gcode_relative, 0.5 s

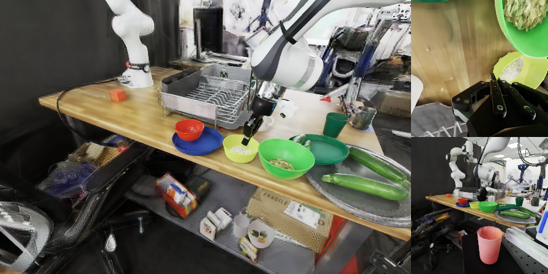R 639 120 29, 3 31 -95, -48 84 25, 4. Camera 191 520 412, 75 -40 -53, -45 -89 3

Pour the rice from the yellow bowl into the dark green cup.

G91 G1 X-0.6 Y-0.7 Z0.3 A0.0 B0.0 C0.0 S0.1
